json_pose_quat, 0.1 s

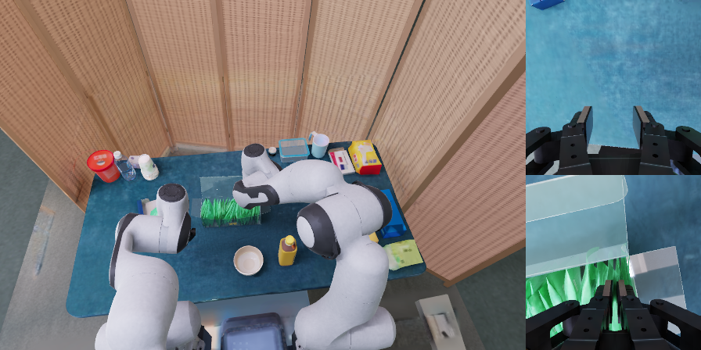R 518 -20 110, 0 -1 -100, -16 -99 0, 4. L 298 258 203, -2 18 -98, 10 -98 -18, 36. Camera -126 -22 1228, 57 -2 -82, -2 -100 2
{"right": {"position": [0.518, -0.020, 0.110], "rotation": [0.003, 0.997, -0.082, 0.003], "gripper": 0.004}, "left": {"position": [0.298, 0.258, 0.203], "rotation": [0.093, -0.994, -0.053, 0.005], "gripper": 0.036}}

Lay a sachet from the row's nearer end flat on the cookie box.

{"right": {"position": [0.508, -0.017, 0.132], "rotation": [-0.001, 0.997, -0.081, -0.003], "gripper": 0.000}, "left": {"rotation": [0.092, -0.994, -0.053, 0.005]}}
